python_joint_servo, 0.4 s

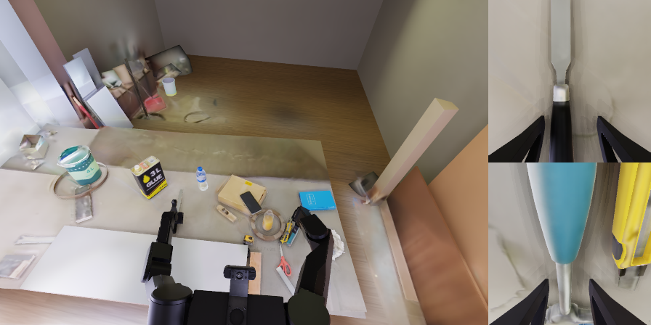R joints -68 21 113 -31 50 31 -38, 600 -334 17, 18 -11 -98, 49 87 0, 40. L joints 34 -27 -11 48 29 -4 -56, 559 428 19, 43 4 -90, 12 -99 1, 53. Camera -127 -17 1281, 69 4 -72, 7 -100 2
right.servo_j([-1.191, 0.370, 1.978, -0.538, 0.869, 0.544, -0.665])
right.gripper.move(0.040)
left.servo_j([0.590, -0.478, -0.198, 0.841, 0.506, -0.070, -0.982])
left.gripper.move(0.053)

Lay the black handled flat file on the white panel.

right.servo_j([-1.187, 0.370, 1.980, -0.537, 0.869, 0.532, -0.676])
right.gripper.move(0.046)
left.servo_j([0.589, -0.480, -0.197, 0.834, 0.506, -0.070, -0.981])
left.gripper.move(0.054)
